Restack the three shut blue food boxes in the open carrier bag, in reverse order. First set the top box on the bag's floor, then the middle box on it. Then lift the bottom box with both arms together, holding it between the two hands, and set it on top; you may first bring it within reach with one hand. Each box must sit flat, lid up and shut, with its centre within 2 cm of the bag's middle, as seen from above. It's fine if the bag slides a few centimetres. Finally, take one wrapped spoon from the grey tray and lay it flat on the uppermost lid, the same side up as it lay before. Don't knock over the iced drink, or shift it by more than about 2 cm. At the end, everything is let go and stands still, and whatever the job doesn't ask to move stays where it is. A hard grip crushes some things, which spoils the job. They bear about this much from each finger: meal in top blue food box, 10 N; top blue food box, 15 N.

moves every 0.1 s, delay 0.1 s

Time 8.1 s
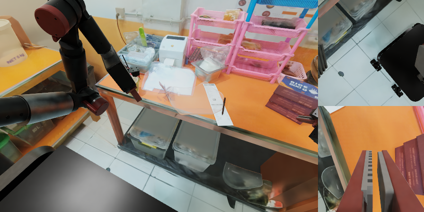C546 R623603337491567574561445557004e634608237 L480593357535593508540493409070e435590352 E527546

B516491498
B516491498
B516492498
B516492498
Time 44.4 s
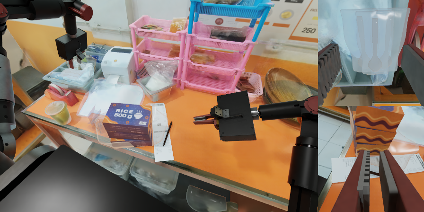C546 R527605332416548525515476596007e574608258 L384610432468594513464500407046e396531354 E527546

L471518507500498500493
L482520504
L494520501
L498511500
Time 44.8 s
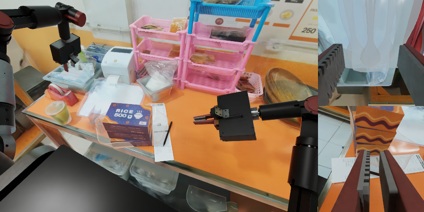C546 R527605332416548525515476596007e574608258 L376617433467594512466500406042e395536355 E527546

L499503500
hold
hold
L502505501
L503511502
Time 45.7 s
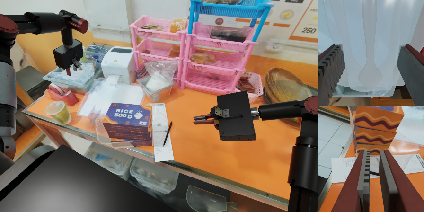C546 R527605332416548526515476596007e574608258 L377621433467594512466500406034e395538356 E527546

L500500500500500500494
hold
hold
hold
L500500500500500500506
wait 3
L500487500
L500474500
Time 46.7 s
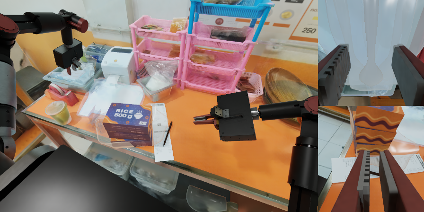C546 R527605332416548525515476596007e574608258 L377618433467594511467500406033e395535355 E527546

L507467494
L515464488
L528477476500498500500
L538493466
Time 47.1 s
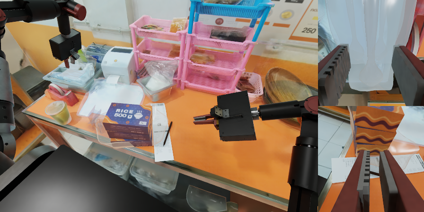C546 R527605332416548525515476596007e574608258 L387607425467594511468500405033e393527351 E527546

L541498463500499500500
L541498463501498500500
L541498463501498500500
L541498464500498500500e503488493
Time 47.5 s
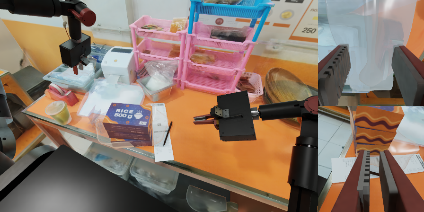C546 R527605332416548525515476596007e574608258 L403607410467594510472500404033e392518346 E527546

L541498463e506490495
L541499462500499500500
L541499463500498500500
L542500463500498500500
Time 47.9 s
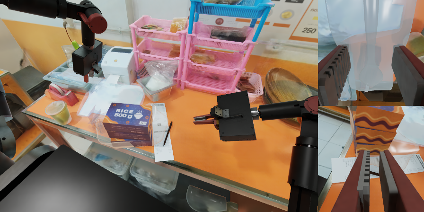C546 R527605332416548525515476596007e574608258 L423607391467594508476500403033e398511343 E527546

L542500463500498500500
L541499463500498500500
L541500462
L541500462500499500500e528495497
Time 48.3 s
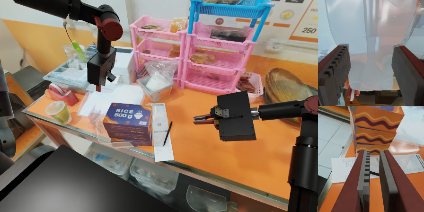C546 R527605332416548525515476596007e574608258 L442606374467594508479501402033e410506340 E527546

L541500462499498500500e530497497
L541501462499498501500
L541501462500498501500
L541500462500498500500
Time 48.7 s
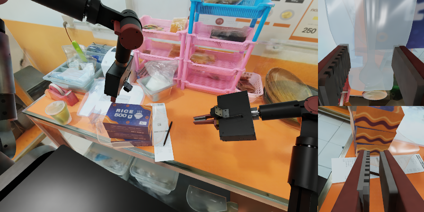C546 R527605332416548525515476596007e574608258 L460606357467594506483501401033e424504337 E527546

L531507472
L521514481e522508501
L509513490e511508505
L502511498
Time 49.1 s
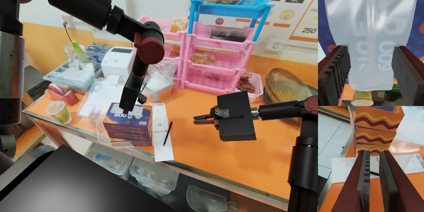C546 R527605332416548526515476596007e574608258 L468611350467594506483500401033e433505335 E527546

L500506500
hold
hold
hold
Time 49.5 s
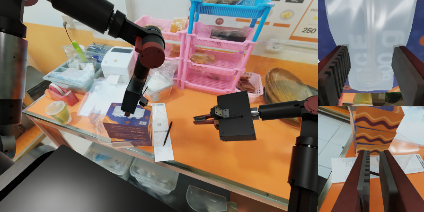C546 R527605332416548525515476596007e574608258 L468612350467594506483500401033e433506336 E527546

L500500500500499500522
L500500500500499500522
L500500500500500500513
hold
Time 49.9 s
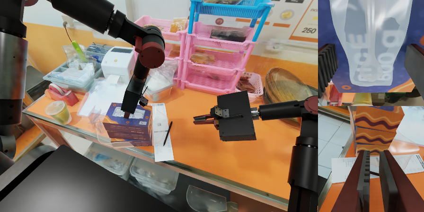C546 R527605332416548525515476596007e574608258 L468612350467594506484500401054e433505336 E527546

hold
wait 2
L499487500
L498475500
L482477503
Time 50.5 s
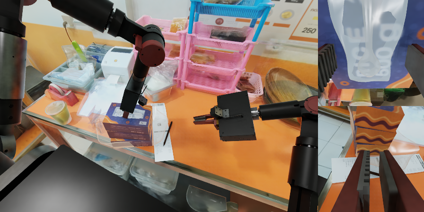C546 R527605332416548525515476596007e574608258 L467608350466594505484500401054e430504335 E527546

L467482505
L462485506
L461488506
L466490505
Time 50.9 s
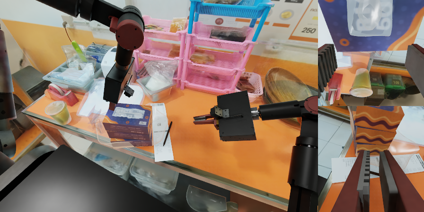C546 R527605332416548525515476596007e574608258 L450600352467594505484500401054e414501335 E527546

L472492505e467503502
L486496503e482504503
L497499501
hold
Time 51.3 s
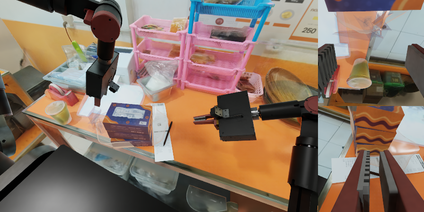C546 R527605332416548525515476596007e574608258 L443599354466594505485499401054e406501335 E527546

hold
hold
hold
hold
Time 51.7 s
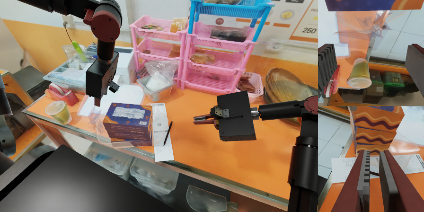C546 R527605332416548525515476596007e574608258 L443599354466594505485500401054e406501335 E527546

hold
hold
hold
hold
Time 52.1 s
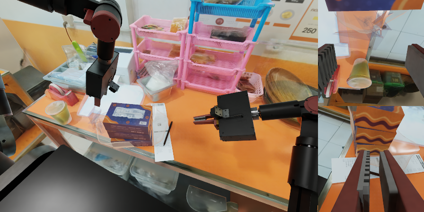C546 R527605332416548525515476596007e574608258 L443599354466594505485500401054e406501335 E527546

hold
hold
hold
hold
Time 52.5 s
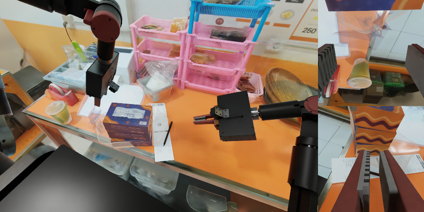C546 R527605332416548525515476596007e574608258 L443599354466594505485500401054e406501335 E527546

done
